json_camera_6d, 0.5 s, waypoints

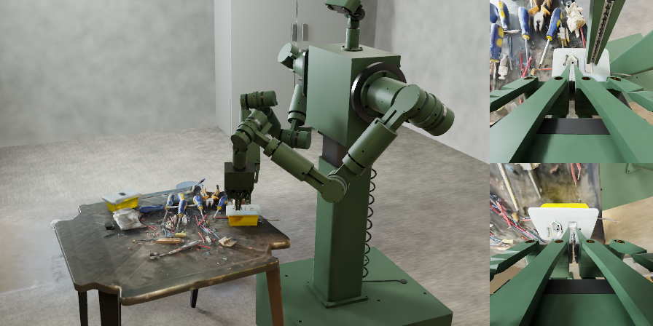R 10 123 1937, 3 98 -17, 100 -2 3, 3. L -23 141 1905, -3 60 80, 100 -1 4, 0. Camera 860, 0 -94 -34
{"right": {"position": [0.010, 0.123, 1.937], "rotation": [-0.030, 0.173, 0.984, 0.999, -0.020, 0.034], "gripper": 0.003}, "left": {"position": [-0.023, 0.141, 1.905], "rotation": [-0.036, -0.800, 0.599, 0.999, -0.012, 0.045], "gripper": 0.000}}

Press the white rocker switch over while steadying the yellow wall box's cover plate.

{"right": {"position": [0.009, 0.128, 1.937], "rotation": [-0.031, 0.172, 0.985, 0.999, -0.018, 0.035], "gripper": 0.000}, "left": {"position": [-0.023, 0.145, 1.907], "rotation": [-0.030, -0.800, 0.600, 0.999, -0.009, 0.038], "gripper": 0.000}}
